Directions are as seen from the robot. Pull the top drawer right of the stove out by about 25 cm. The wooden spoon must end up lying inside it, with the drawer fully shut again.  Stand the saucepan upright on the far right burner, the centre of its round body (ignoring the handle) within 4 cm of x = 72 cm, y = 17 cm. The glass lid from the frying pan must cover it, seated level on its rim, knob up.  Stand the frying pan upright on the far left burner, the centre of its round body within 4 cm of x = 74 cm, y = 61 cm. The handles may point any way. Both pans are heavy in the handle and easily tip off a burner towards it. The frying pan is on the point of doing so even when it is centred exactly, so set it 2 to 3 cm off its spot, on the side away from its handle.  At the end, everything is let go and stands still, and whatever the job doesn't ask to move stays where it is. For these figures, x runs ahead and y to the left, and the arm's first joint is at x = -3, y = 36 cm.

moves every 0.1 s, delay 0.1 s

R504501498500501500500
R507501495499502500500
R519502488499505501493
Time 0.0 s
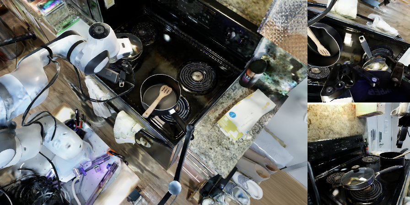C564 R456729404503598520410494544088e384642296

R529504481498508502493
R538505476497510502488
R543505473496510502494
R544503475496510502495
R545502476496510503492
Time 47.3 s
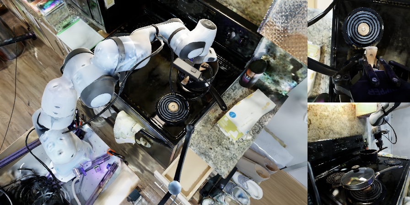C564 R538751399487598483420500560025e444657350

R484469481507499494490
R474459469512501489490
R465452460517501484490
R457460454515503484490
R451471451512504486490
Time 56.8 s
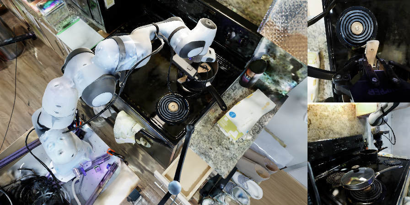C564 R537751403485598486431500572025e445659352

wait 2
R498496499
R496493497
R492487494501500499490
R489482491502500497490
R484475487505500494490
R480470484508500491490
R472469478509500489490
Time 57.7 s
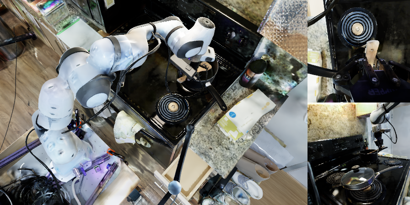C564 R536746401490599490431501572025e440654347

R466470474510500489490
R458477469508499490490
R454484466507498491490
R456491469505498492490
R457494468504498493490
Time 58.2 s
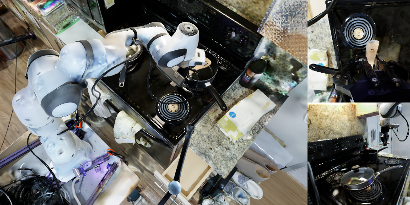C564 R525737391503600500431502572025e422642334

R459495466503498492490
R464495467502498492490
R466495463501498492490
R467495460500498493490
R470496459499499493490
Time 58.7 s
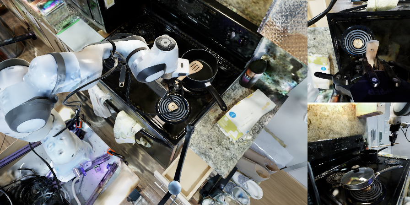C564 R513737379509599504430504571025e406638322

R474498456498500494490
R477499454497500495490
R480501452496500495490
R487500462497500496490
R490501462496501496490
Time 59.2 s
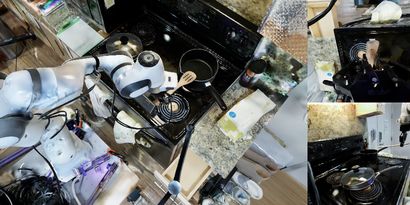C564 R504738363513599502431508572025e393638312

R492502459495501497490
R493503453494502497490
R495501461495501497490
R495502460495501497490
R495502458495501497490
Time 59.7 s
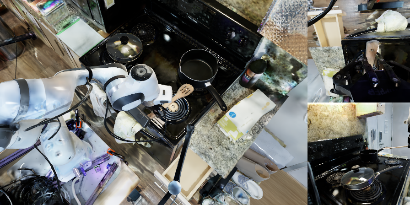C564 R500741350514599498432511573025e385639308

R495504453494502497490
R497502461494502497490
R497502459494502498490
R498503457493502498490
R498505452493502499490
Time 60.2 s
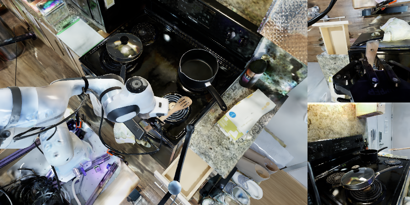C564 R498745336515599492434516574025e380641307

R500503459494502499490
R501503458494502499490
R502504456493502499490
R502506451493502499490
R503504459494502499490
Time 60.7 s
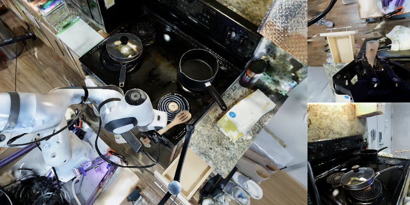C564 R496749321514598486436519575025e378641307

R504506458493502500490
R505508456493502500490
R506512450492502501490
R507510458493501501490
R509514458492501502490
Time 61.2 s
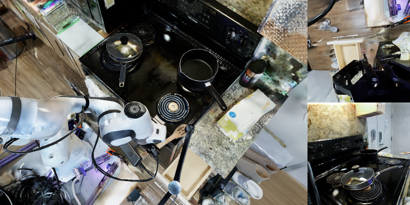C564 R495754307513597481438523575025e379641309

R511518457492501502490
R512523453491501502490
R511519459492501502490
R513523461492501502490
R516526462492501502490
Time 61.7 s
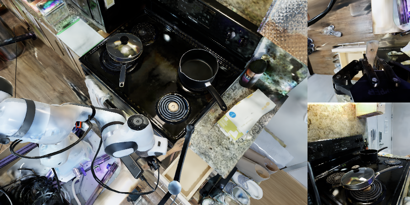C564 R496762296511596475438526574025e387639311

R519531460491501501490
R518526465492502501490
R524528467492502501490
R529530469492501501490
R534535468491501501490
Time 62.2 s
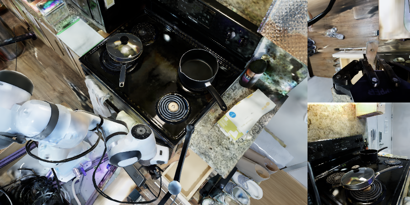C564 R498772287510595470436530571025e401638313

R531529472492501501490
R536531478493500501490
R543531484493499501490
R544529487494499501490
R549529494494499500490
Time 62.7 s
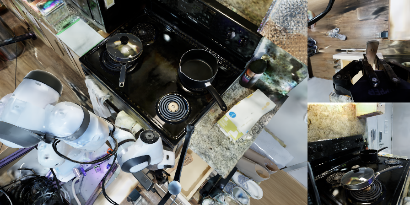C564 R506783283510593466434532568025e419640315

R553529500495498500490
R550525503496498499490
R553525505498498498490
R554525506500498496490
R550523505501498496490
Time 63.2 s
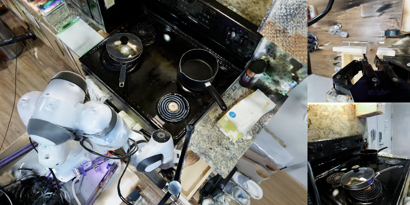C564 R519791286513593465430533564025e435646318

R551526505503498495490
R552530504506497494490
R548529502506497494490
R546534501508496494490
R544539501510495494490
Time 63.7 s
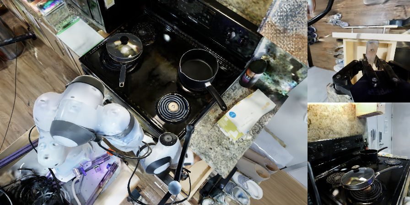C564 R532799290521594473430534563025e447653318

R537534501508496495490
R532537501509496496490
R527537502509496496490
R524534503508497496490
R521532502508497496490
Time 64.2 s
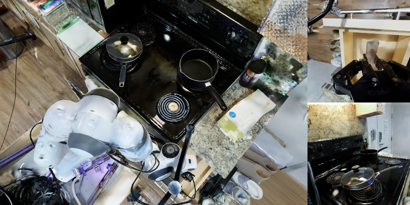C564 R539809292527595485429530563025e456661311

R519529502507498497490
R518526502507498497490
R517522501506499497490
R516520501505499498490
R515517501504499498490
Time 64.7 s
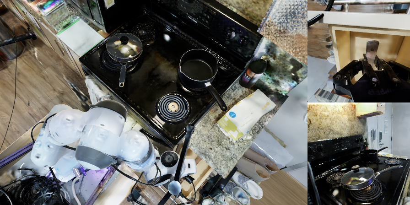C564 R540816293529595493428527564025e460666305

R515516502504499498490
R514516502505499498490
R514516502505499498490
R514514500504499498490
R513511499503500498490
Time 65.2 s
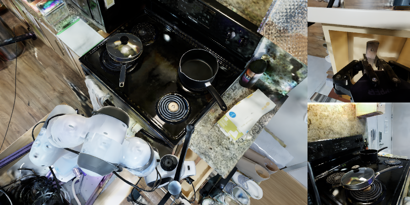C564 R540820293530595497427525564025e462669301

R513508500
R513507501
R513506502
R513506501
R510506500
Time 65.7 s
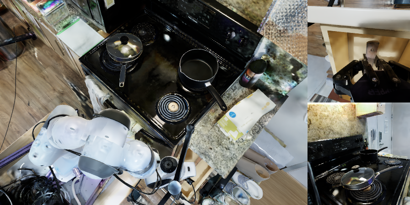C564 R542821293531595498428525564025e462671299

R507505499
R503504499
hold
hold
R498499500
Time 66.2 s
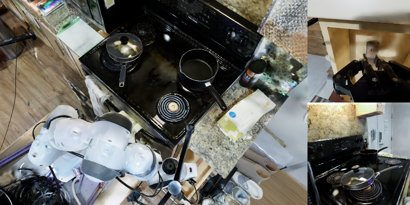C564 R544822293532595499428525565025e463673298

R498498500
R498498500
R498498500
R498498500
R498498500
R498498500
R498499500
R498499500499500501519
R498499500499500501519
R498499500499500501519
R499498500499500500512
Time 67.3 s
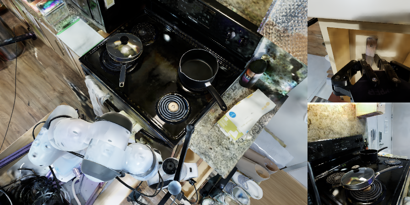C564 R544823293531595499428525565040e463673298

R499498500
R499498500
R498499499
R498499499
R497500500
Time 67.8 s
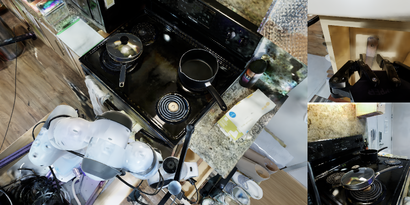C564 R544822293531595498428525564044e464673299

R498500500
hold
hold
hold
hold
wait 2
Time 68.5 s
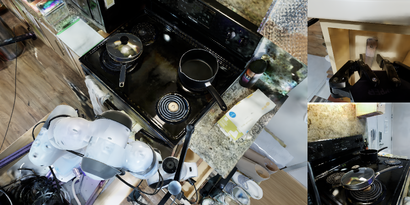C564 R544822293531595498428525564044e463672299

hold
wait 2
R499495500
R499490500
R496476499
R493463498501500499500
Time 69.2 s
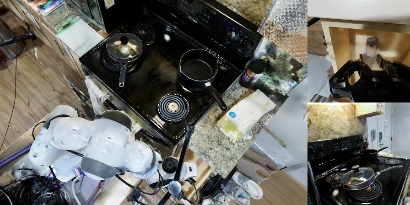C564 R544820293532595498428526564044e461670298

R487447495
R480436490500499500500
R467435480498498500500
R456438471497497499500
R450454467497497500491
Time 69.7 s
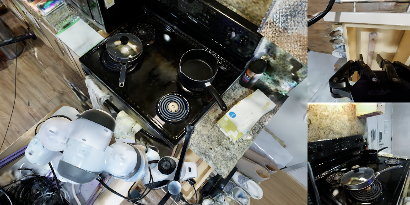C564 R540800289537593499431528567044e448659294

R449469467498497500491
R453480469498497501493
R457493471499496501495
R461502471500496500494
R465508471500496499495
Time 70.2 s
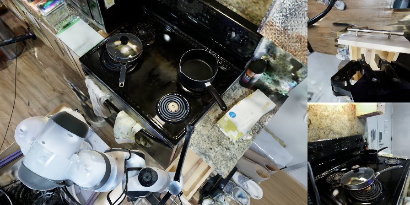C564 R523793276537593499431528566029e432651288

R471517475501496498500
R477525479502495497500
R482532483503494497500
R489541487504494497500
R494544489504495497500
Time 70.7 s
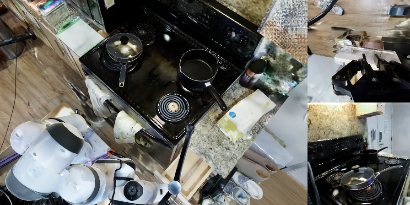C564 R511801268536593501430527567029e429654281

R500543492503495497500
R507534494501495497500
R513529497500495497500
R517524499500495498500
R517522500500495498500
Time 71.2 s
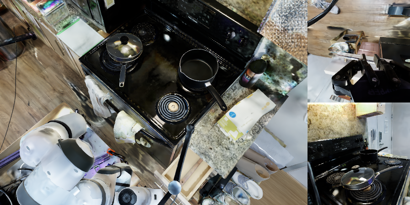C564 R508813267537593505430525567029e434661274

R517519499500496498500
R515518497499497498500
R513516496499497498500
R513515497499497498500
R514514498499497498500
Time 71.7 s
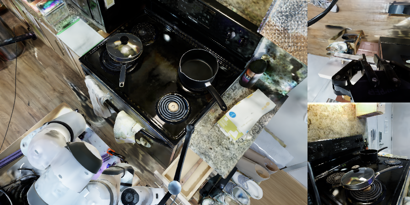C564 R509817269537593506429524566029e439665273

R514514498499497498500
R514513497499497499500
R513511497499497499500
R512509495499497498500
R510508494499497498500
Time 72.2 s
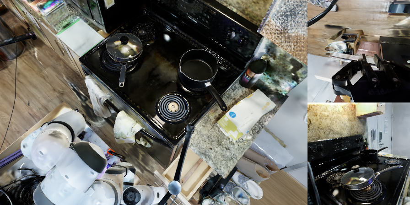C564 R511819270537593506429524566029e441667273

R509507494499497498500
R509507495499497498500
R509506495499497498500
R508506496
R506505497
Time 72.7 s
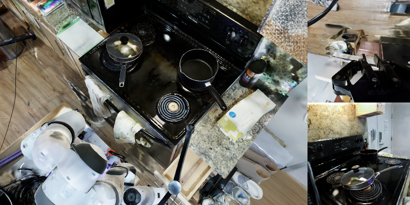C564 R512820269538592506428526565029e442668273

R504503498
hold
hold
R499498501
R499497501
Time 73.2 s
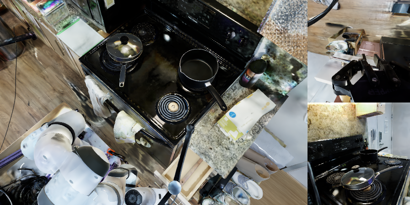C564 R513821268539592506428526564029e443670272

R499498501
R498498501
R498498501
R498498501
R498498501
R498498501
R502498504
R505498508
R509498512
R513498516
R521498525501499500500
R529498533502499499500
R536497540503498498500
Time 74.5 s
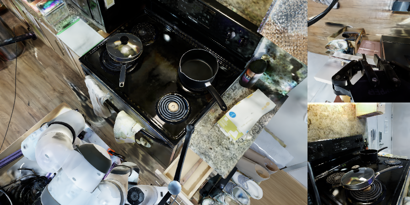C564 R516821272539592506428526565029e446670274

R542497544504499497500
R540498541505499497500
R542499541505500497500
R543501541506500497500
R540502536505500497500
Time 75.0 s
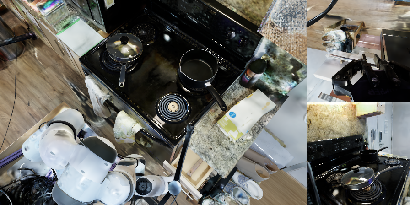C564 R526820285541591510427525564029e451671278

R542502538505500497500
R543502540505500497500
R541502537505500498500
R543502540506500498500
R544502542506500498500
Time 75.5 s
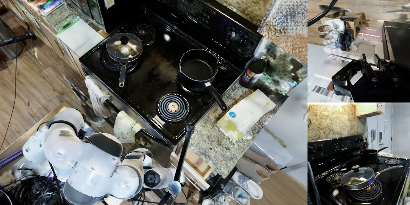C564 R536820297543589515427525563029e456674281

R541502538505501498500
R542502540505501497500
R544502542506500497500
R541501539505500498500
R540501539506500498500
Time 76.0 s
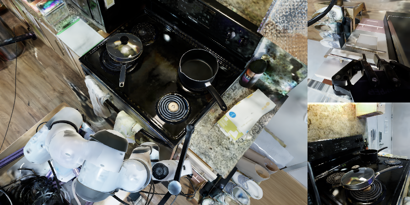C564 R547820308545587519427524564029e460678285

R538502536505500498500
R535502533505501498500
R528502526504501499500
R525502523503501499500
R524501522503501499500
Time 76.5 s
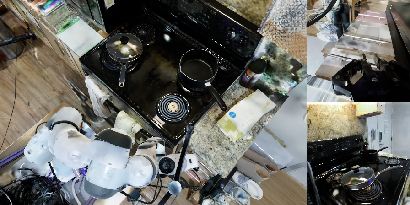C564 R553820316546586522427523564029e464681286

R523500522503500499500
R520499518503500499500
R518498516503500498500
R515498513503500498500
R513497511503500498500
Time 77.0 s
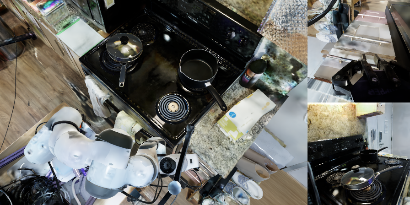C564 R554821316546586523427522565029e464682286

R511497509503500498500
R509497507503500498500
R509497507
R509497507
R509497507
R509498507
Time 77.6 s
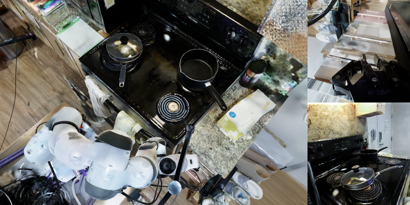C564 R554821316546586523427522565029e464682285

R509498507
R509498507
R509498507
R509498507
R509498507
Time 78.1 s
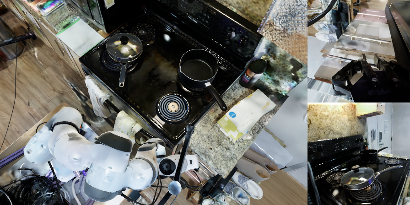C564 R554821316546585524427521565029e463682284

R509498507
R509498507
R509498507
R509498507
R509498507
R505496503
R501494498
R490488491500501500500
R479481483498501502500
R475481483498502503500
R456473481493504508500
R437468481488507512500
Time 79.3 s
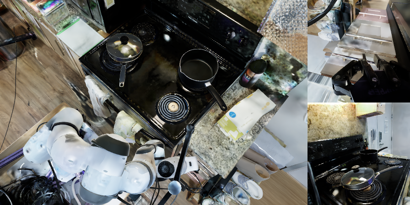C564 R552816313548584524428523565029e460677286

R425462487483509517500
R437467490485509515500
R438458496483510515500
R435454501485511515500
R427452504486512517500
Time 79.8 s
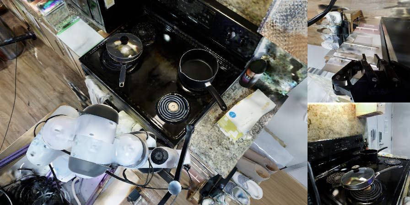C564 R535807311536593505428524565029e452660304

R441459504491510513500
R441457514494509510500
R439458519496509509500
R434456528497509509500
R433452539499508509500
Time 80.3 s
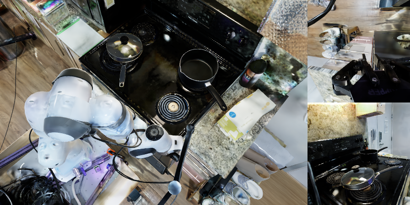C564 R519794318525597492430523567029e434646321

R447462529500507506500
R453466525502506504500
R457472521502506504500
R457475524502505505500
R463480521502505504500
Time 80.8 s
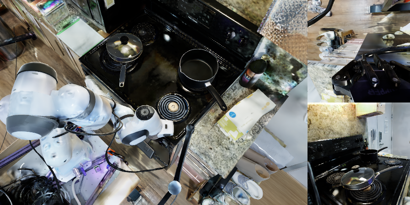C564 R506782330520598491431520570029e414639320

R463480526503504504500
R463481528503504504500
R461480533504505504500
R465483528504505503500
R465484530504504503500
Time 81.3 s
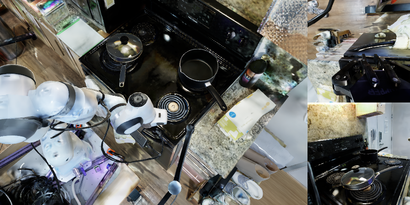C564 R499775342519598492432519571029e403638317

R464485532505504504500
R463486536505504504500
R467489530505504504500
R469489531505504504500
R470489532505504504500
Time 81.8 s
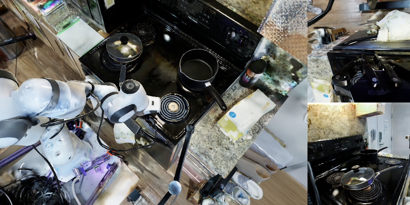C564 R492769354518598496432515572029e395638314

R469488537505504504500
R472490531504504504500
R475489532503504505500
R477488534503505505500
R478486539503505505500
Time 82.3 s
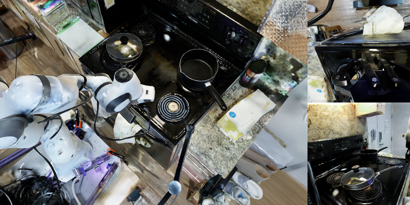C564 R485765368517599500433512573029e392638312

R481488532503504505500e501501493
R482488533503504505500e503500495
R483488534503504506500
R483487538503504506500
R485490532502504506500
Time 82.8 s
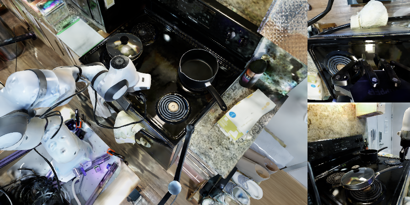C564 R481760382517599503433509574029e392638312

R486492534501504506500
R486493536501505506500
R486493541501505506500
R487496534501504506500
R487496535501504506507
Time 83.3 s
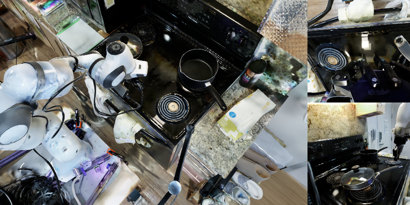C564 R477754397516598506434506575029e394638314

R487495536501505506507
R486493540501505506505
R487495533500504506500
R486494535500504506507
R486494536500505506507
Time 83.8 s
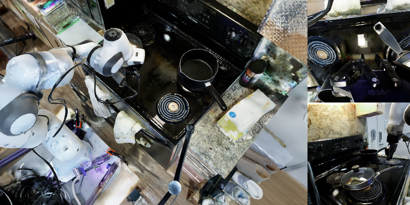C564 R473750410516598508435504576038e397637319

R485492540500505505505
R487495533500505505500
R485495534500505505509
R484495534500505505509
R483494538500505504507
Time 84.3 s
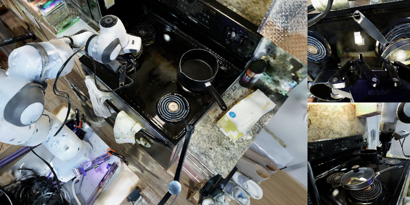C564 R469746425516598510437502577052e399637324

R485496531500504504500
R485496532500504504510
R485495533499505503510
R484493537499505502507
R487495530498505502500
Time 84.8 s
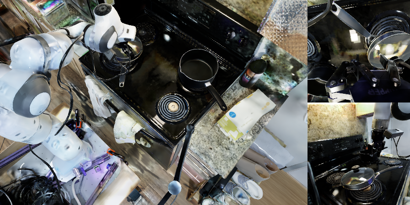C564 R463742439517598514438500579062e402638330

R488496530498505501509
R488497532499505501509
R487497534499505500507
R489498529498504500500
R490500525498504500507
